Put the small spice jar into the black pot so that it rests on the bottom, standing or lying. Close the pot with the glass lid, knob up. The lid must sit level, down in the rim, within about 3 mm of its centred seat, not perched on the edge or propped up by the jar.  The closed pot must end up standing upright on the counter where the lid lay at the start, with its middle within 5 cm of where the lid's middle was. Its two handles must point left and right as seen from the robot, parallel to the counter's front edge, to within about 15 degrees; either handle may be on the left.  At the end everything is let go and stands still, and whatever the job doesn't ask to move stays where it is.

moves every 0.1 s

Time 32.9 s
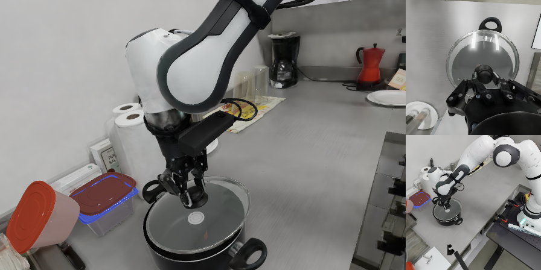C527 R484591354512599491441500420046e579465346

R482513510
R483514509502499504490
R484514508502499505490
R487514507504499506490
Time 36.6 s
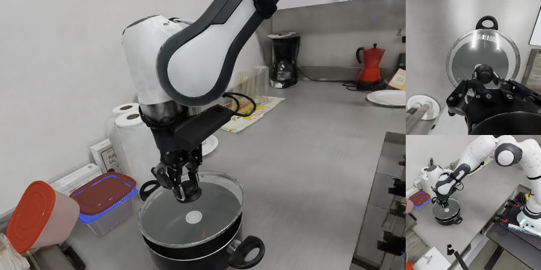C527 R481586354508600495441500419046e580462344

R502502500
R501502500
R501502499
R501502499
R500506502
R500511504
R499514504
R498517504
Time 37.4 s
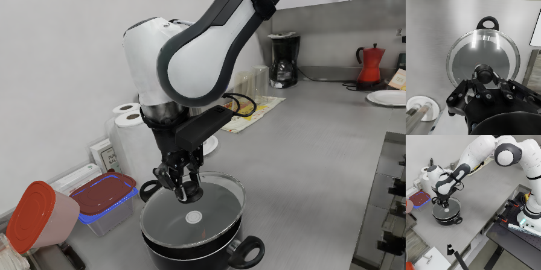C527 R482588354509599494441501419046e580463344

R496517505
R493515506
R490512507
R487509508
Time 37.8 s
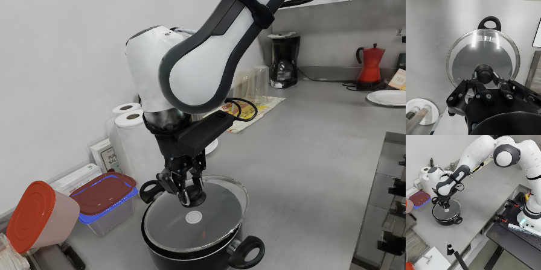C527 R483591354510599494441501419046e579464345

R486508509
R485509509
R486511509
R486513509
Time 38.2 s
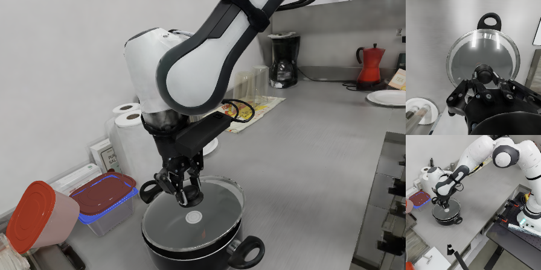C527 R481591355509599494441500419046e578465345

R487513508
R488513508502500504490
R490513507504500505490
R491513506505500507490
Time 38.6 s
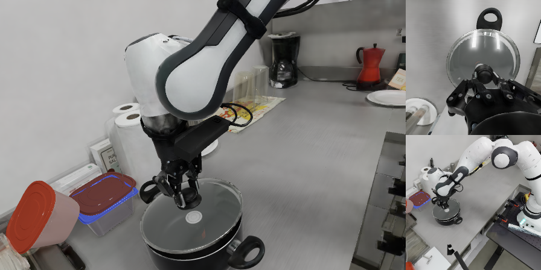C527 R480593356508599493441499419046e577467346

R494513506506500508490
R497513505507500508490
R499512505508500507490
R501509505508500506490
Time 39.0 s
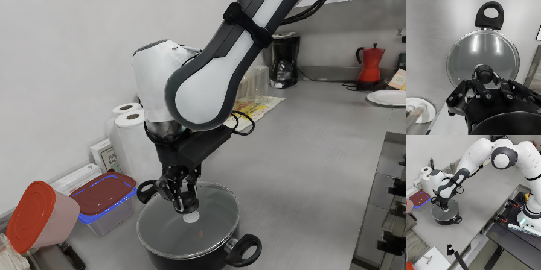C527 R479596356502600495441498419046e577467345

R501506504507501505490
R502504504506501504490
R502504504506501503490
R502504504505501502490
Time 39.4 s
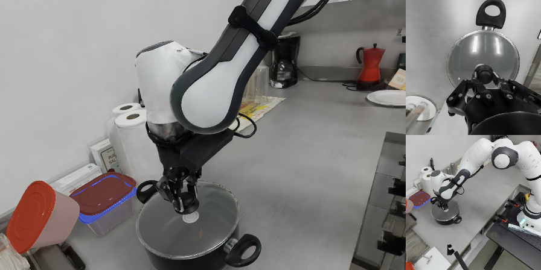C527 R478597356500600497442498419046e577466344

R502504504505501502490
R502504503504501502490
R503502503503501501490
R503502503
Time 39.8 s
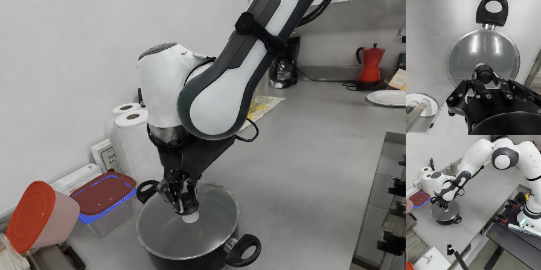C527 R478597356498600501441500419046e577466343

R504502503
R503501502
R502501501
hold
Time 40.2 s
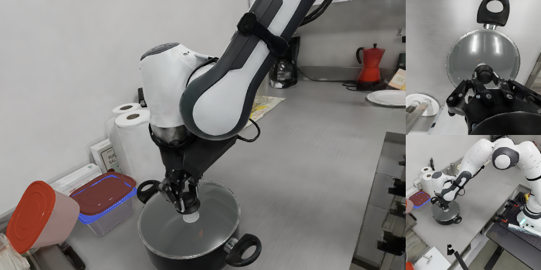C527 R479597357498600502441500420046e577465343

hold
R501500500500499499519
R501499499500499499519
R506493496499500499540
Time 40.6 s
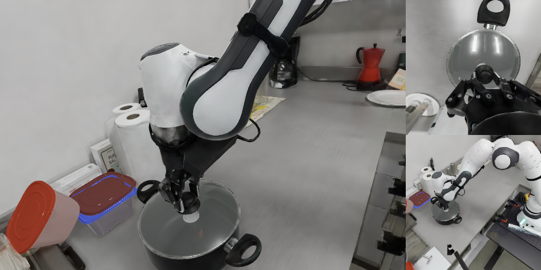C527 R479597357498600502441500419056e578465343

R510486492499501499535
R519483482499502499526
R526482473499503499517
R532486463498504499508
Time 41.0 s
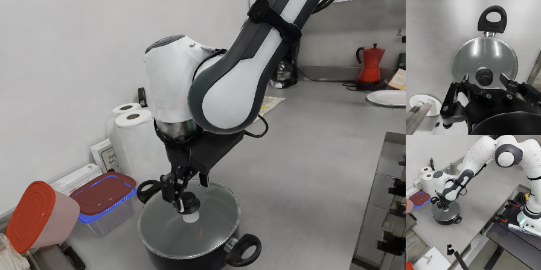C527 R484594354499600502439501421087e581461341

R535491458498504500500
R532495459498504501500
R533498460498503501500
R533500460498503501500
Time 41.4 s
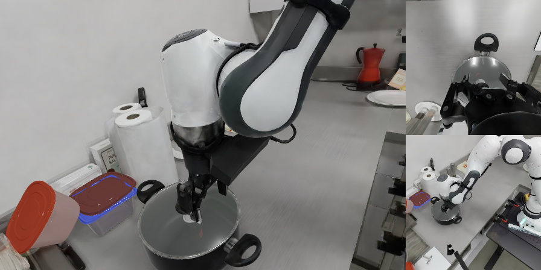C527 R494593344501600502437502423087e585454337

R531500462498503501500
R531501461498504502500
R530501462498504502500
R528500465498503502500
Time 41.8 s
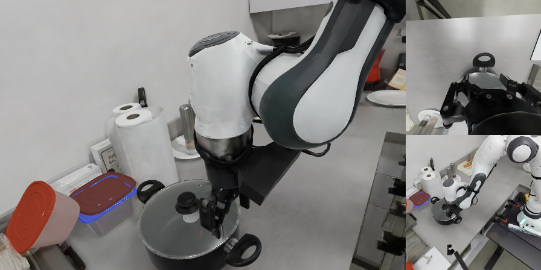C527 R505595334501600501434501425087e589450334

R522499471498502501500
R517498476499502501500
R512498479499502502500
R509499481499502502500
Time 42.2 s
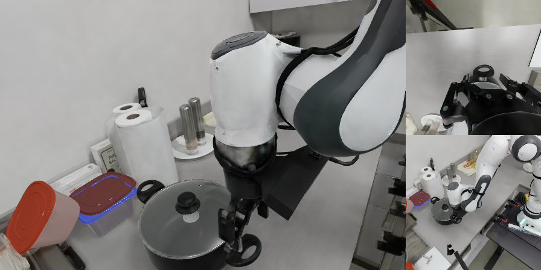C527 R512595328501600501433502426087e592447331

R507499483
R504499485
R502498487499501502500
R501498488
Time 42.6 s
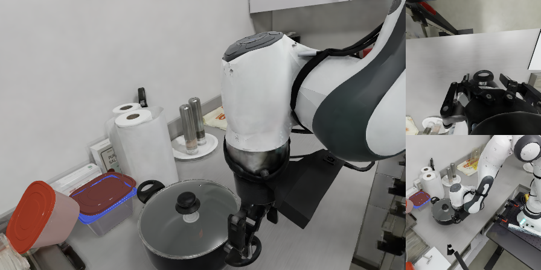C527 R515596325501600501432501427087e593446330

R501499488
R501499487499501501500
R499499489
R496498491
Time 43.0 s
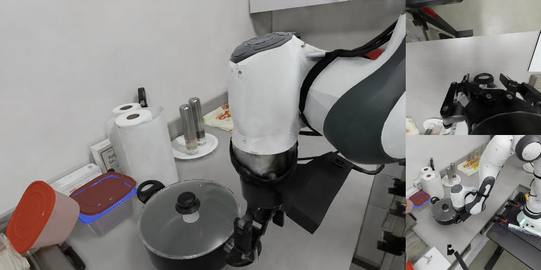C527 R517596324502600501431501427087e594445329

R494498493
R493497493
R494498494
R494498493
R494498494
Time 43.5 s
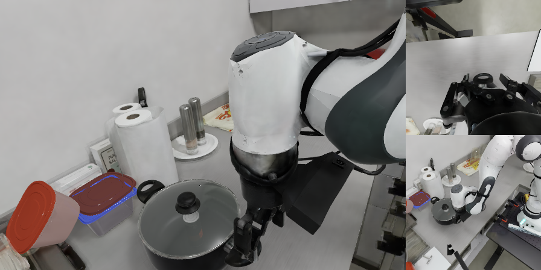C527 R517596323501600500431501428087e594445329

R495499495
R496499496
R497500498
R497500499
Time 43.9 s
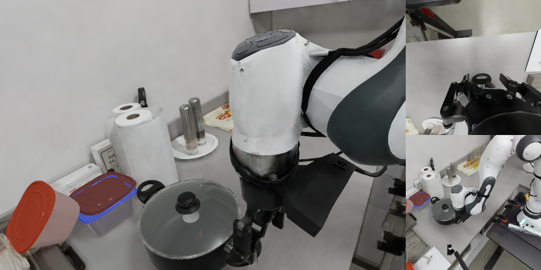C527 R516595322500600500431500427087e594445329

R498500500
R498501500
hold
hold
hold
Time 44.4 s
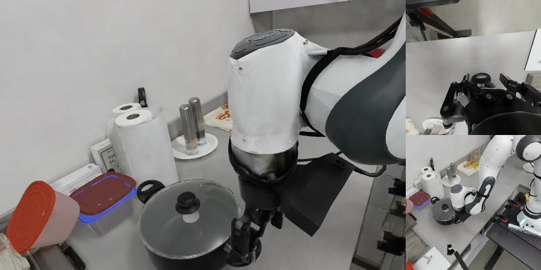C527 R516595322500600500431500428087e594445329

hold
hold
hold
hold
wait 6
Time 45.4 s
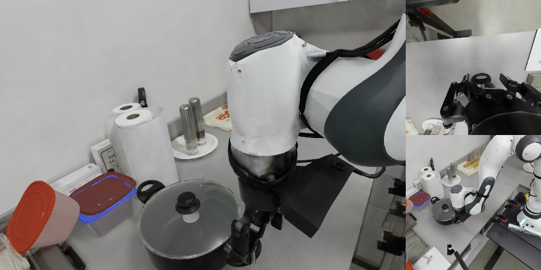C527 R515596322500600500431500428087e593446329

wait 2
R498509500
R496518500
R492532503
R488543505
R487538506
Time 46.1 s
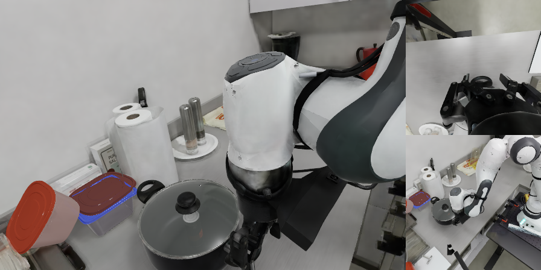C527 R515604322502600499431500428087e588450330

R485532513
R482524519
R481514522501498503500
R481508523501498503500
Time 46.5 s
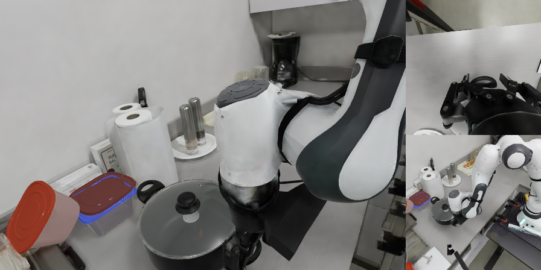C527 R511610325502600498431500428087e583456331

R484504520501498503500
R486503517
R489502512
R490502510
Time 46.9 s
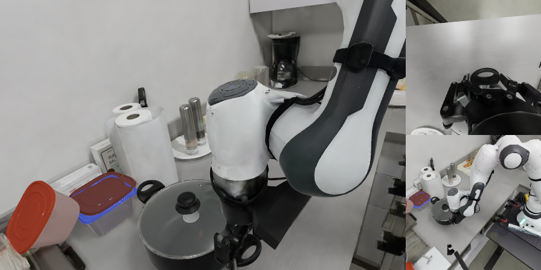C527 R508611330501600498431499427087e581457333

R492502508
R494502508
R496501507
R498501506
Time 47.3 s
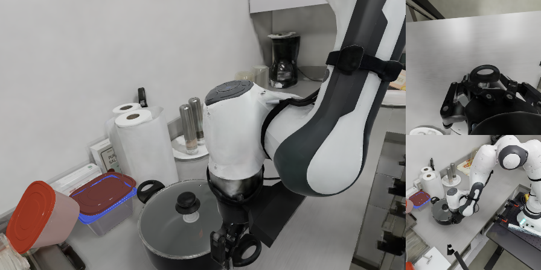C527 R506611331500600498431499427087e581458334

R498500505502499500460
R499500504502499500460
R499500504502499500460
R499500504502499500460
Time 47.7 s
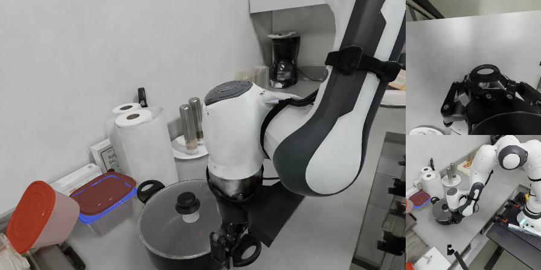C527 R506611331500600498431499427082e581458334

R499500504502499500460
R499500504502499500460
R499500504
R499500504
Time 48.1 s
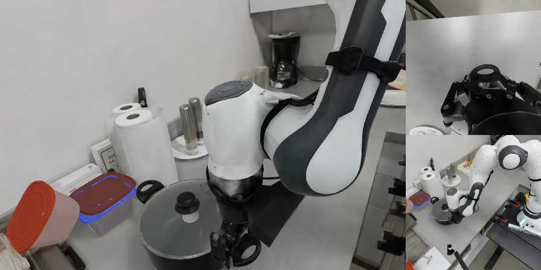C527 R506611331500600499432499427083e581458334

R499500503
R500500502
R500494501498501498490
R501488500496501496490
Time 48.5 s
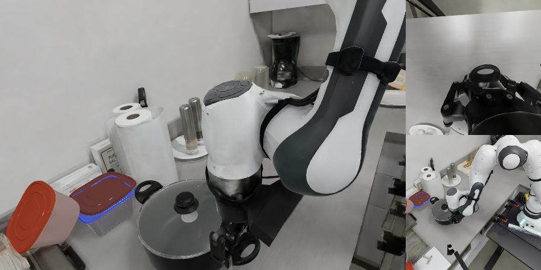C527 R506611332501600499433500426083e581458334

R502486501495502495490
R504484503494504495490
R506486505495507497490
R509488506496509498490
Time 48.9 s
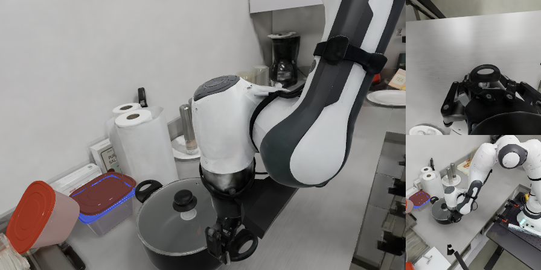C527 R505609333504600498432501427083e581458336

R512489508496513498490
R514489510497515499490
R516489514497519499490
R519489517497522499490
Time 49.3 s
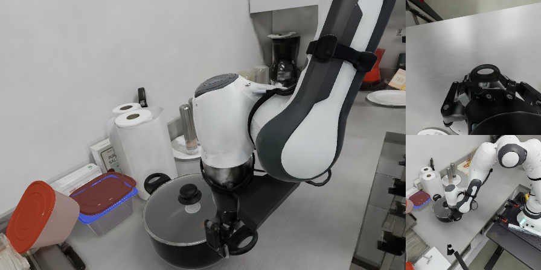C527 R506610336504600496425501434083e581458337

R521488521497524499490
R522487523498526500490
R522486525498527500490
R521485526498528501490
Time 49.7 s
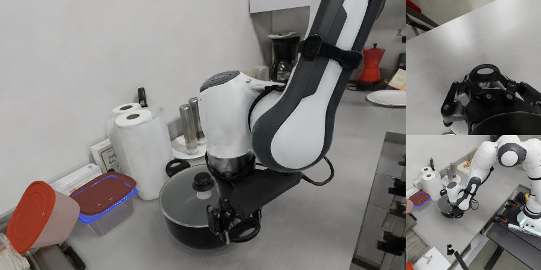C527 R509610344505600495413502450082e582458339

R520485527498528502490
R519485529498528502490
R518485530498527502490
R517485531499527502490
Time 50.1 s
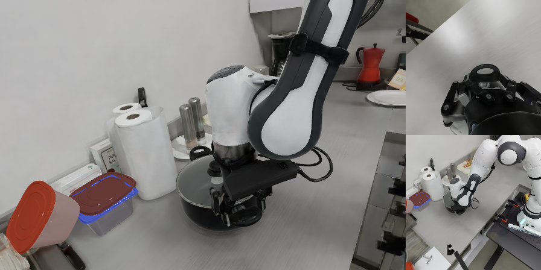C527 R512610354504600494404502471082e583457341

R516485532499527502490
R516485532499528503490
R515485534498528503490
R515486535498528503490
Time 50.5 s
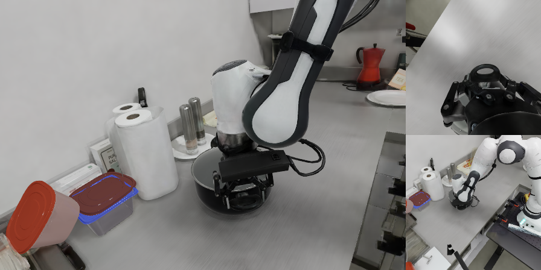C527 R514610365503600495400502493082e584457344

R514486538498527503490
R513486539498527503490
R511486541498527503490
R510487542498527503490
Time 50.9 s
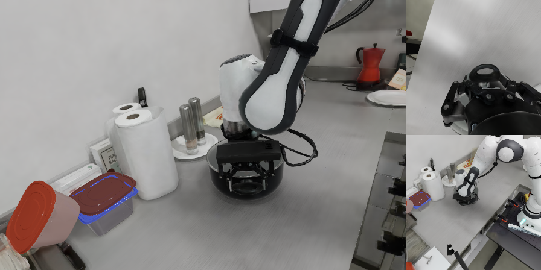C527 R517610378501600495401502516082e585457348

R509487544498527503490
R508489544498527503490
R506491531498521502490
R506493531498520502490
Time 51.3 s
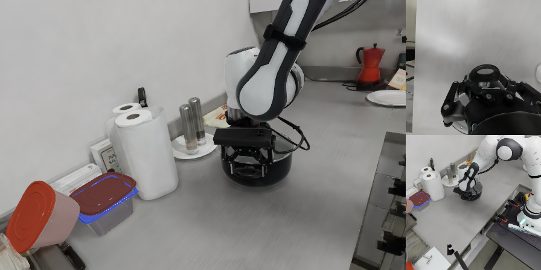C527 R520608391499600496407500536082e586458352

R505494530498520502490
R504495526497518502490
R505496526497517502490
R505496524497515502490
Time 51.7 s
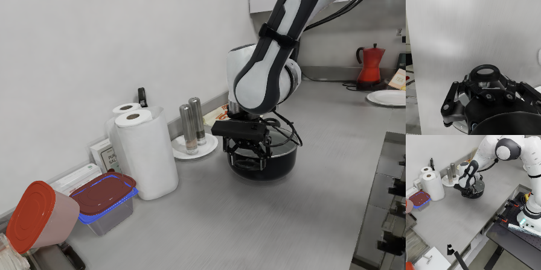C527 R521608400498600496412500548082e587459354

R505497522497514502490
R504497518497513502490
R502497512497510502490
R502497509498509502490
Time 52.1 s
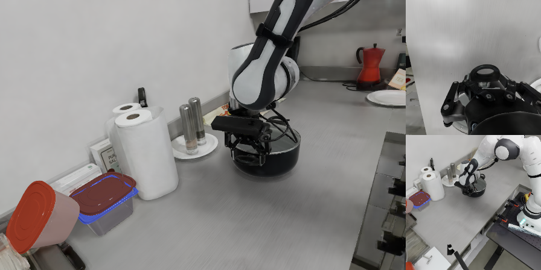C527 R522608405498600496416500554082e587460356

R501496508498509502490
R502496509498509502490
R503496510497509502490
R503496510497509502490
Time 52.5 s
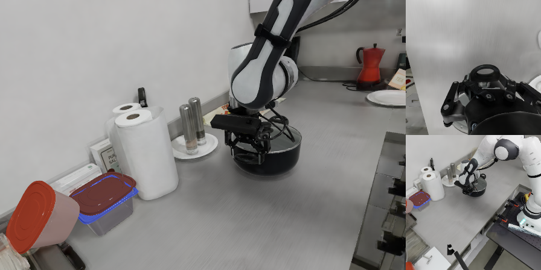C527 R522608408497600496418500557082e587460357

R503496509497509502490
R503496506497507502490
R502497503498506502490
R501497501498506502490
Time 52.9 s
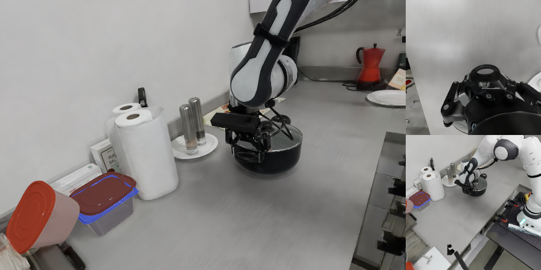C527 R523608409498600496419500559082e587461357

R501497501498505502490
R501497500498505502490
R501497500498505502490
R502497500498505502490
R502497498498504502490
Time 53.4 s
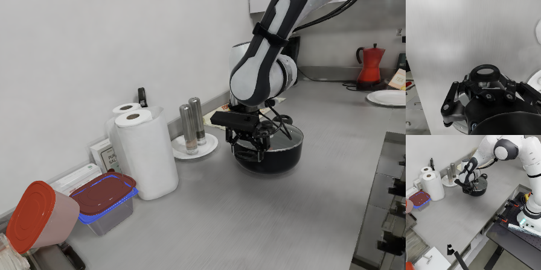C527 R523607410496600496421500562082e587461358

R502498497
R501498496
R500498495
R500498495
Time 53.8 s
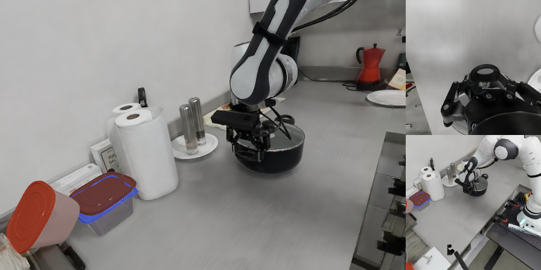C527 R523607411496600495423500563082e587461358

R500498495
R500497495
R500497496
R500497497
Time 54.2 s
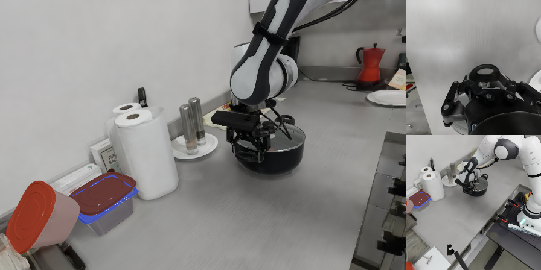C527 R523608410496600494423500563082e587461358

R500496498
R500497500
R500497501
R499498502
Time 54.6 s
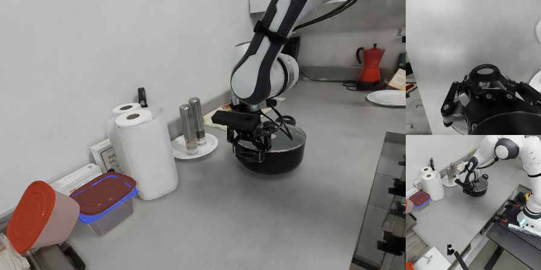C527 R523607409495600494423500563082e588460358

R499498502
R499499502
R499499502
R499500502
R499503502501499499490
R499506502502499499490
R499509502503499498490
R499511502504499497490
R499513502504499497490
R499514503505499496490
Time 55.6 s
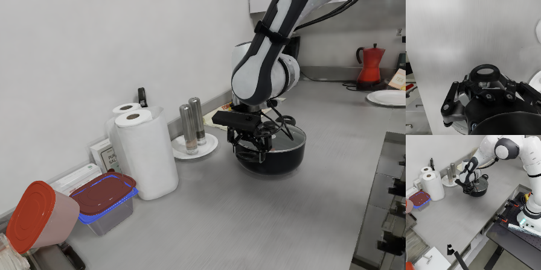C527 R524607409496600495422500563082e587460357

R499514504505499496490
R499514505506500495490
R499513505505500496490
R499512506505500496490
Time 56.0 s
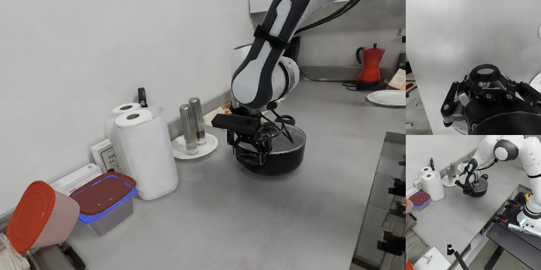C527 R524609408497600496422500562082e586461356

R498511506504501497514
R497510506504501497505
R494508502504501497505
R492507498503500497500
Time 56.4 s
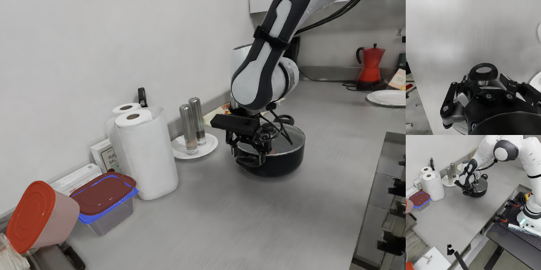C527 R522608407497600497422499563087e586460355

R489503491503500496500
R486500487503500496500
R486488487503500496500
R488476488502500495500
